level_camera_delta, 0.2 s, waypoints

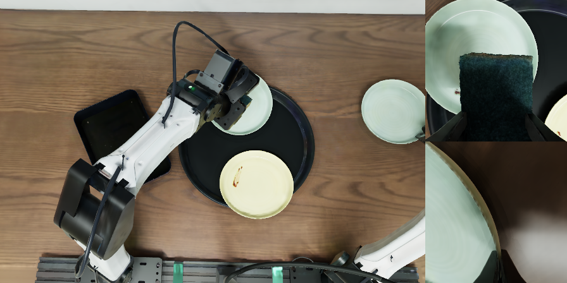R 539 881 312, -20 93 31, 57 37 -73, 3. L 34 768 350, 33 88 34, 70 1 -71, 40. Camera 915, -1 95 32, 100 1 0

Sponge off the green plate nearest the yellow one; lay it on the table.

R494510495499502504497 L500500500500500500460
